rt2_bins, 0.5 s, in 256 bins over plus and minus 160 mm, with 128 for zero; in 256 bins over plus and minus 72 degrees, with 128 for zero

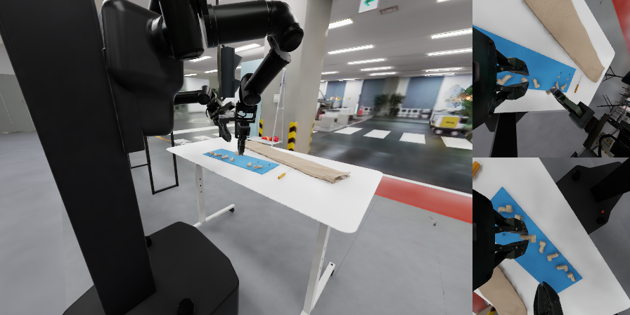R 375 -68 70, 9 24 -97, 57 78 25, 15. L 413 71 105, -11 -63 -77, -92 -23 32, 19. Camera -281 -703 361, 66 67 -33, 71 -70 0

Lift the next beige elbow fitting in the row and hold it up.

0 138 122 137 126 94 197 255 128 128 128 128 128 128 202
